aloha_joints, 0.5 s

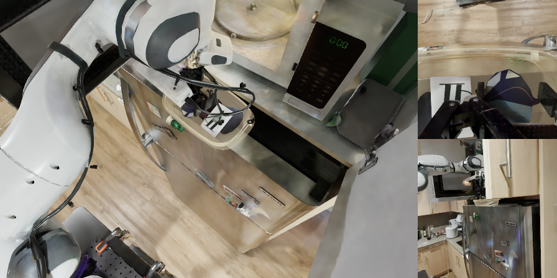R joints 4 17 -8 -62 3 73 5, 589 -18 -32, -10 2 -99, 15 99 0, 65. Camera 297 -289 547, 37 26 -89, 58 -82 0
[0.073, 0.298, -0.137, -1.082, 0.047, 1.273, 0.080, 0.74]

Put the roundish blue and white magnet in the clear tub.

[0.070, 0.300, -0.130, -1.082, 0.045, 1.275, 0.083, 0.58]
